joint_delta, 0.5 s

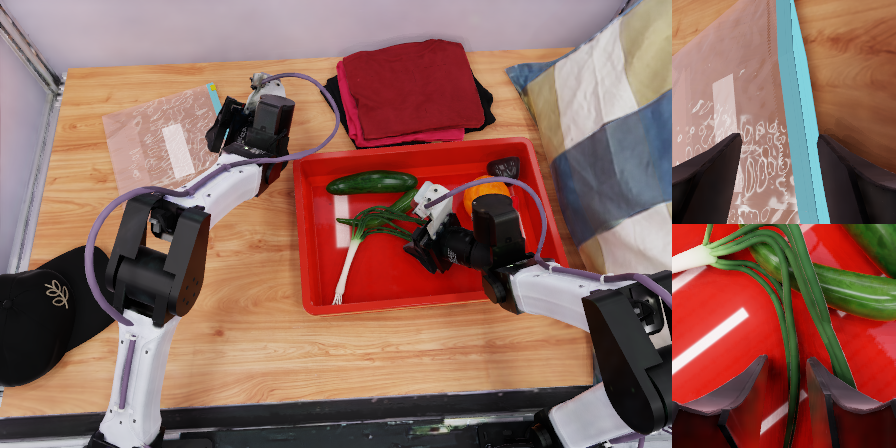R joints 15 97 33 26 -30 -22, 342 -140 22, 53 66 -54, 78 -62 0, 28. L joints -23 139 101 -3 -46 10, 571 201 34, 76 47 -46, 12 -79 -60, 55. Camera 11 17 866, 40 -2 -92, -5 -100 0

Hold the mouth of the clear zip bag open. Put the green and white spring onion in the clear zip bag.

R500500500500500500499 L496486496469498494501
